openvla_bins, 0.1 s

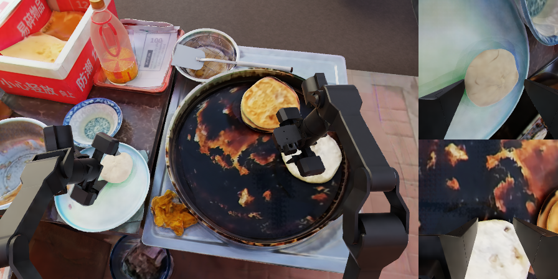R 213 36 740, -24 48 84, -23 -87 43, 51. L -277 79 757, 24 4 97, 42 -91 -7, 86. Camera 753, 0 -46 -89

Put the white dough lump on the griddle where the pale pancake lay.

128 128 128 128 128 128 154 129 126 125 128 128 128 255
